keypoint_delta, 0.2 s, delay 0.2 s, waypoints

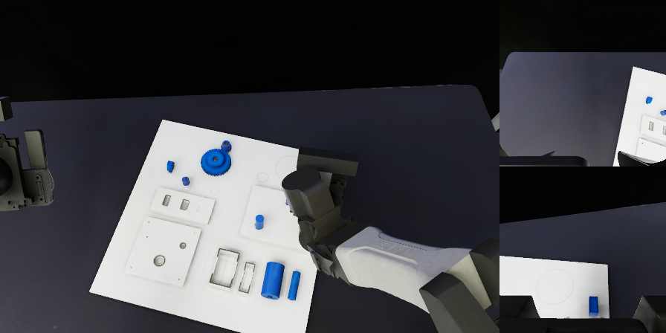R 125 773 382, 14 51 85, 99 0 -16, 35. L -331 601 307, -8 70 71, 100 2 9, 73. Camera 820, 0 87 49, 100 0 0

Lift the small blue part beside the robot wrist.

R504497502518497501508496498 L500500500500500500500500500
